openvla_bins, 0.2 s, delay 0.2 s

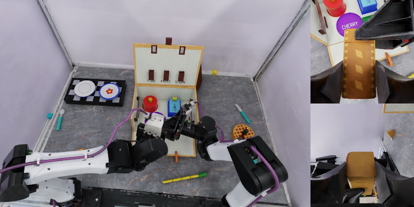R 16 99 772, -94 -30 19, -1 56 83, 49. L -7 133 738, 28 -38 88, 94 29 -18, 50. Camera 884, 2 -55 -83

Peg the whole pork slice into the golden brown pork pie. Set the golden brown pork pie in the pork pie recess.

128 128 129 128 127 127 205 128 127 127 129 127 128 21
